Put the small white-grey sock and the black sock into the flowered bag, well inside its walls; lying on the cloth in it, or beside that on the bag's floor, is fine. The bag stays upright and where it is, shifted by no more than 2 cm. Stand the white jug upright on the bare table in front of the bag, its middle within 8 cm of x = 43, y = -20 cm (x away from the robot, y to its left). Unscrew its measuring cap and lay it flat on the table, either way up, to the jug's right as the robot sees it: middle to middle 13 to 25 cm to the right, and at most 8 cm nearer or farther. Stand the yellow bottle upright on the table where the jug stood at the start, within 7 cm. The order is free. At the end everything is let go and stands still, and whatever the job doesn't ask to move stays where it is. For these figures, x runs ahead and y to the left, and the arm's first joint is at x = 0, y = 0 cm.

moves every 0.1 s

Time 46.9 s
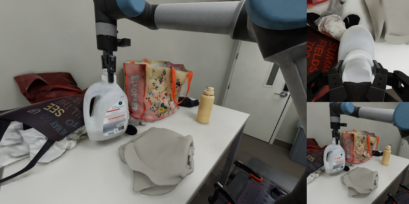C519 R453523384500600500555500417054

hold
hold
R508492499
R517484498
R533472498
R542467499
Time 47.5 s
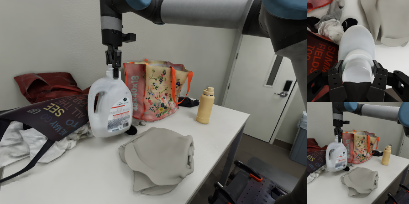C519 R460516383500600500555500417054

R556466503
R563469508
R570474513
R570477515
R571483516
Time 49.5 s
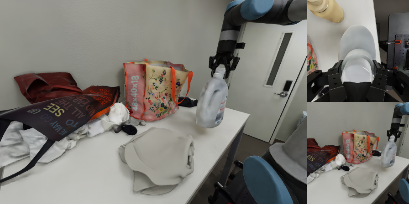C519 R585515411500600500555500417054

R547538514
R537536512
R521536507
R511536504
R503530501
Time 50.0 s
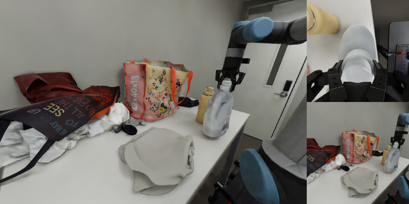C519 R598531415500600501555501417054

R501523500
R501517500
R501515500
R501509500
R500506500
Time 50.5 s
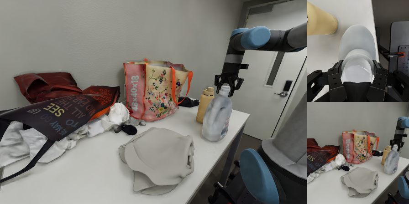C519 R598537415500600501555501417054

R500503500
R500503500
R500503500
R500503500
hold
R500502499499500500531
R500502499499500500531
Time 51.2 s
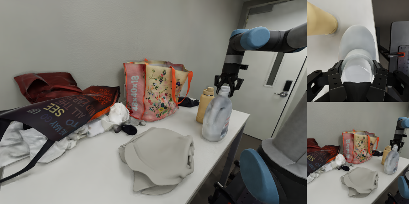C519 R598537415500600500555500417057

R500502499499500500531
R500501500500500500524
R500501500500500500511
hold
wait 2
R500488500
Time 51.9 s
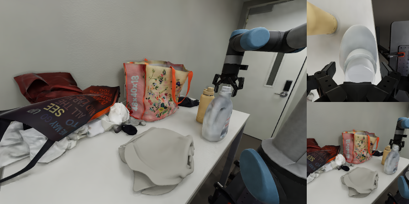C519 R598537415500600500555500417085

R500477500
R502461504
R503453507
R510452524
R516458538
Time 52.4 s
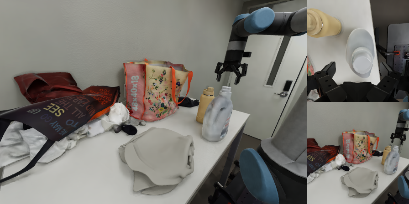C519 R600520420500600500555500417085

R514473554
R507484560
R497501564
R492510563
R488515555
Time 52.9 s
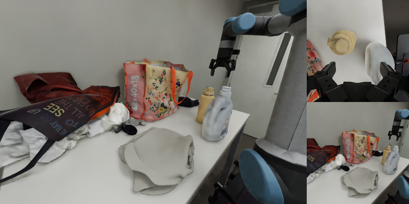C519 R601517447500600500555500417085

R489513548
R492509533
R495506523
R497502511
R499500506
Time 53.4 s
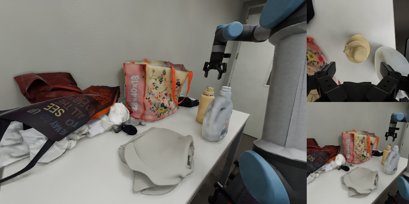C519 R598521459500600500555500417085

R500498502
R500498501
R500498501
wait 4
R500504501500493500500
R500508501500486500500
R499515500500476500500
R499519500500472500500
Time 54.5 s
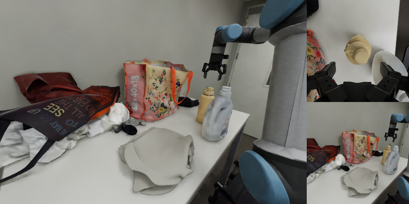C519 R598524460500600500571500429085

R499522499500468500500
R499521499500468500500
R499521499499471500500
R499520499499475500500
R500523499499486500500
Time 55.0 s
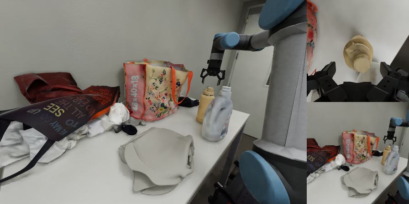C519 R598533460500600500594500467085

R500527499500494500500
R500529499
R500529499
R500526499
R500523499
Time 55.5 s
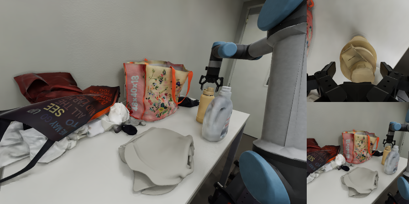C519 R598544460500600501595500469085

R500514499
R500508498
R500503499
R500503499
hold
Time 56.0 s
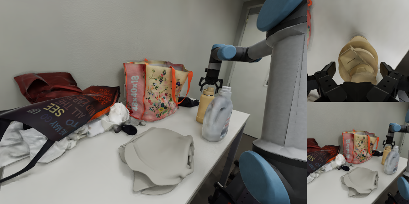C519 R598547460500600500595500469085

R500502499
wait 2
R500501499500500500460
R500500499500500500460
R500500500500500500460
R500498500500500500460
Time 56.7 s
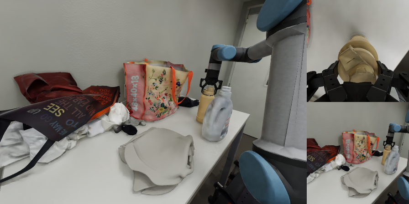C519 R598547460500600500595500469067

R500498500500500500460
R500498500500500500460
R500489500500500500460
R500480500
R500469501
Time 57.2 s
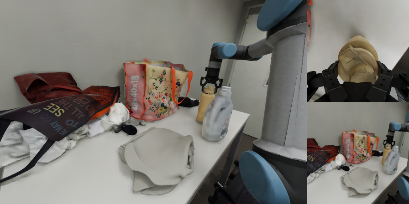C519 R598543459500600499595500469067

R500464501
R500466501
R500472500
R500484500
R500491500
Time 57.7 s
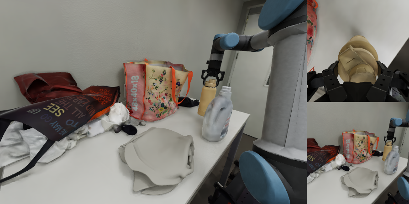C519 R598533460500600499595500469067

R500496500
R500496500
R500497500
hold
hold
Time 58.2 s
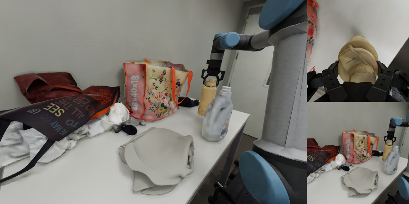C519 R598532460500600500595500469067

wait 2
R494493494
R488486488
R478476478500498500490
R473472472
R461472463500496500490
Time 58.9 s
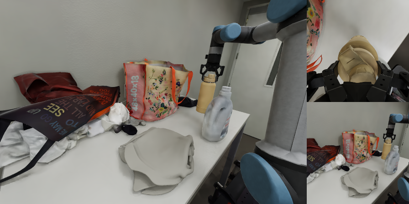C519 R590523451500600500596500471067

R453476458500494500490
R446483454500492500490
R445487454500491500490
R442493455499491500490
R441495456499492500490
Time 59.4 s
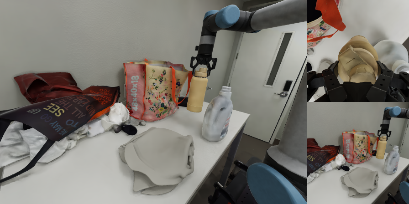C519 R565515432500600501599500484067

R439498458499491500490
R439498460499490500490
R437500462499487500490
R437501463499486500490
R436502464500486500490
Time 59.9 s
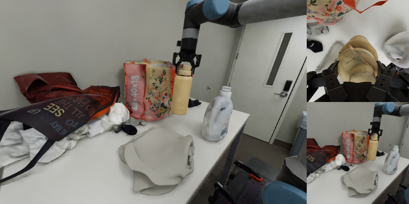C519 R537514414500600500600500503067

R436503465500486500490
R435504466500486500490
R435505468499486499490
R434506468499485499490
R434508468499485499490
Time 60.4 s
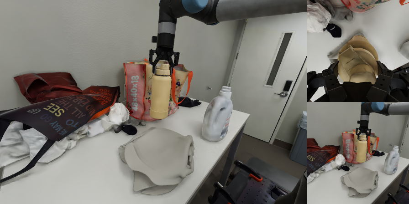C519 R507514398500600500597500526067

R434510468500484500490
R434512469500485500490
R435516470500484500490
R435519470499484499490
R435524472499481499490
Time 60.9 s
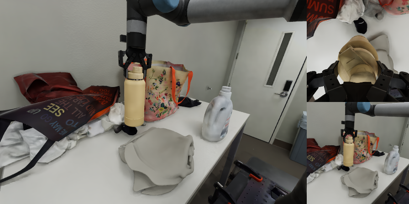C519 R477519384500600500587500550067

R435527474499480499490
R437531480500484500490
R439532485500490500490
R451533493500494500490
R461533497499496499490
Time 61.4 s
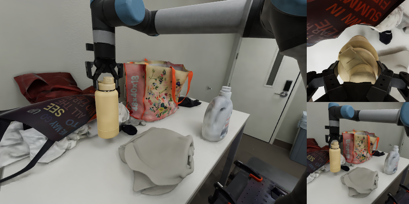C519 R451532376499600500575500566067

R479534499
R489535499
R498530499
R498524500
R499519499
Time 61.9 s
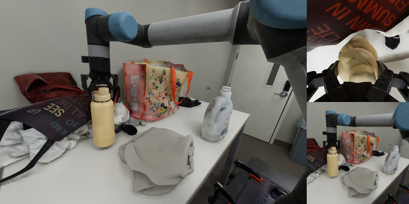C519 R447542377500600500575500567067

R499518499
R500513499
R500509499
R500507499
R500507499
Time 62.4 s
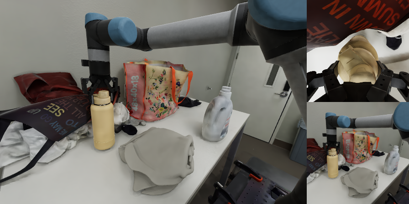C519 R447546376500600500575500567067

R500504500
R500502500
hold
R500501500500500500518
R500501500500500500518
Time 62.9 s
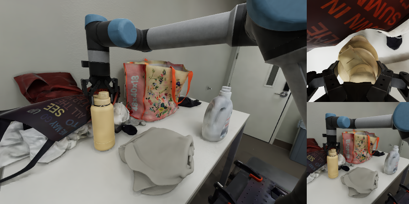C519 R447546376500600500575500567070

R500501500500500500518
R500500500500500500513
hold
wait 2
R500488500
R500476500
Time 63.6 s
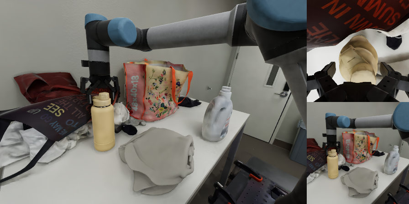C519 R447544376500600500575500567085

R505462504501499501500
R511456507502499502500
R527460519507499506500
R540468529510500509500
R550481537513499512500
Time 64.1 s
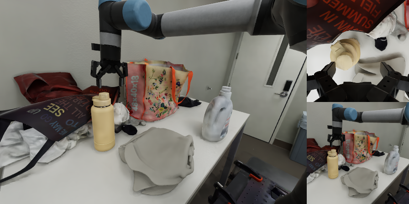C519 R457530384493599508574500567085

R550488537513499513500
R544513533512499511500
R538533528511499510500
R526554520508499507500
R519559515506500506500
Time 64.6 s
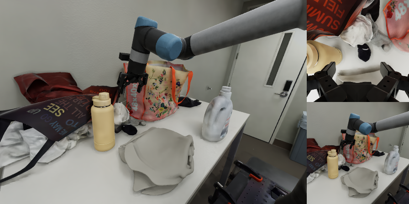C519 R474542397477594524573500569085

R512563511505500504500
R512565510505500504500
R510558508504499503500
R508549507503500503500
R505532505
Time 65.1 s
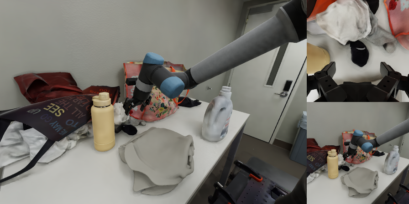C519 R478568400471591530573500569085

R504522503
R503509502
R502505501
hold
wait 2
R497511504
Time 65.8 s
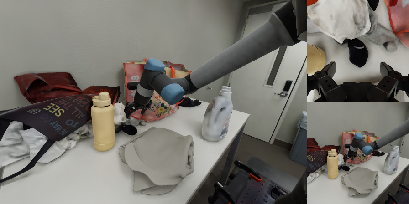C519 R479572401471591530573500569085

R493522508500499500500
R489534512
R488538514500498500500
R489534513
R491527511
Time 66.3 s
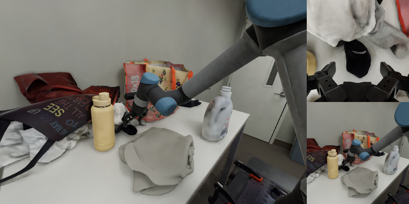C519 R474587406471591530571500570085

R492522509
R491522509
R492520509
R492518508
R495510505
